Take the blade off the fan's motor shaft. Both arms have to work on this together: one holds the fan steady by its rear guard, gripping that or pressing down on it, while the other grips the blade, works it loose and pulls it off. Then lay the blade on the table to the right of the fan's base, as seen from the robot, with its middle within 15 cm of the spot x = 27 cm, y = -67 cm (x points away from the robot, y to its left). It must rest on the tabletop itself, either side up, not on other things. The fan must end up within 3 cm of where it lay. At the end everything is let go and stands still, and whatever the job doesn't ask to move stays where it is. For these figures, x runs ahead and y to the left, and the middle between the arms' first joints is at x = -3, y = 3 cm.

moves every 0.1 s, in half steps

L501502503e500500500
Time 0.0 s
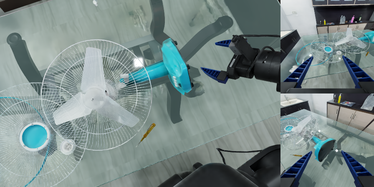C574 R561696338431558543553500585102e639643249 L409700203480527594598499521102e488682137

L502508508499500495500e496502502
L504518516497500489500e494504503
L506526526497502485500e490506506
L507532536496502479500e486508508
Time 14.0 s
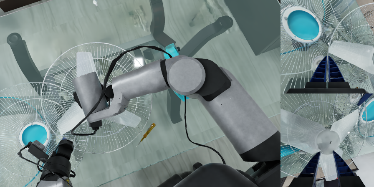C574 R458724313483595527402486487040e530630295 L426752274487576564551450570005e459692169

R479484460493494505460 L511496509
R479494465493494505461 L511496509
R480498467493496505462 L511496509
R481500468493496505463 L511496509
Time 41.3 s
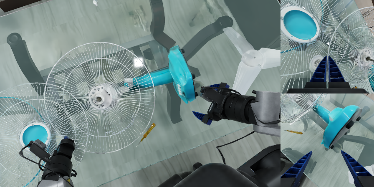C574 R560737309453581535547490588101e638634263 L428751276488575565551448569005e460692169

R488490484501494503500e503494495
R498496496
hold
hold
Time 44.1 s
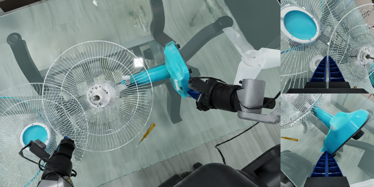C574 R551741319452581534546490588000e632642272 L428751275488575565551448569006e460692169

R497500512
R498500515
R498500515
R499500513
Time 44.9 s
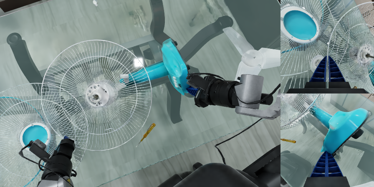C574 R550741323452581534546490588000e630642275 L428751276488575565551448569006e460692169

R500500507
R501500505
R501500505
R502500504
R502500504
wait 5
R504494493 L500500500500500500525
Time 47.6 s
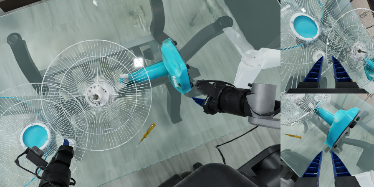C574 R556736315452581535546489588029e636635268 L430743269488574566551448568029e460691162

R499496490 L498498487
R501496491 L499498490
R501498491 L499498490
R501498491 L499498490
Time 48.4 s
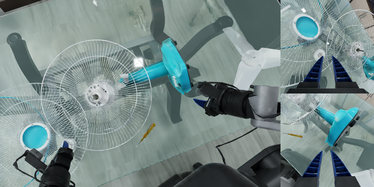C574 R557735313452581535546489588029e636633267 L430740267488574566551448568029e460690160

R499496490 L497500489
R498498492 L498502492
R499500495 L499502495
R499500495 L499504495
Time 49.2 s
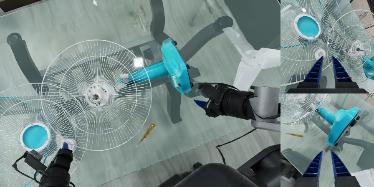C574 R557734312452581535546490588029e637633266 L430740266488574566551448568029e460690159

hold
hold
hold
hold
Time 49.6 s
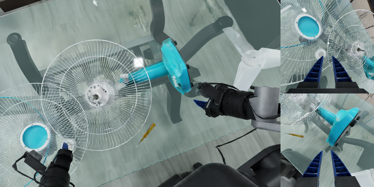C574 R557734312452581535546490588029e637633266 L430740266488575566551448569029e460690159

hold
hold
hold
hold
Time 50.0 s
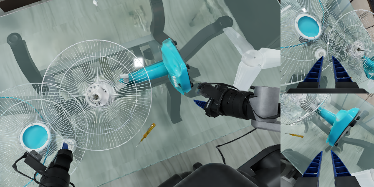C574 R557734312452581535546490588029e637633266 L430740266488575566551448569029e460690159

hold
hold
hold
hold
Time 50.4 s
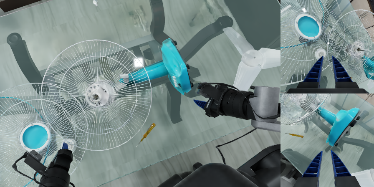C574 R557734312452581535546490588029e637633266 L430740266488575566551448569029e460690159

done
